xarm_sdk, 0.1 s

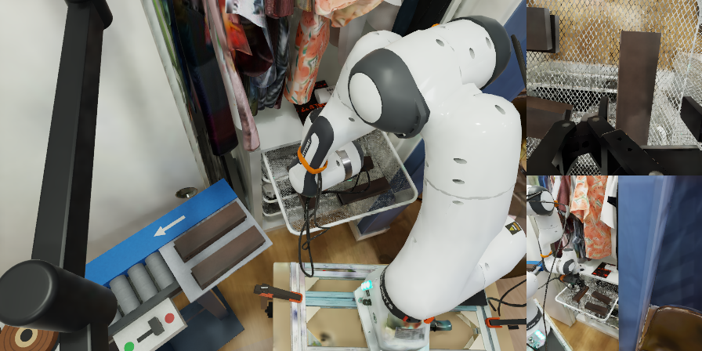R 188 -351 -50, 0 1 -100, 92 39 1, 68. Camera 322 146 968, 1 -45 -89, -100 -2 0
arm.set_servo_cartesian([187.7, -350.7, -49.7, 179.5, -0.7, 112.8])
arm.set_gripper_position(652)

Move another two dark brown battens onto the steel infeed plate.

arm.set_servo_cartesian([193.4, -358.5, -77.6, 179.8, 0.0, 110.8])
arm.set_gripper_position(649)
